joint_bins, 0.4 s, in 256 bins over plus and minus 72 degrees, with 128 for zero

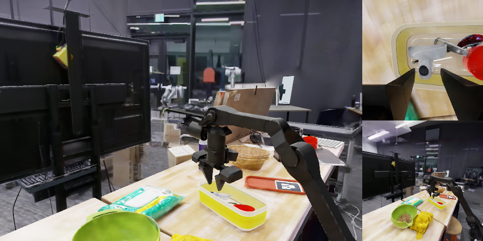R joints -21 124 125 -86 6 98, 395 -175 78, 4 -14 -99, -87 48 -11, 43. Camera 156 565 432, 44 -88 -18, -90 -44 1

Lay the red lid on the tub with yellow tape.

113 117 120 128 129 101 130
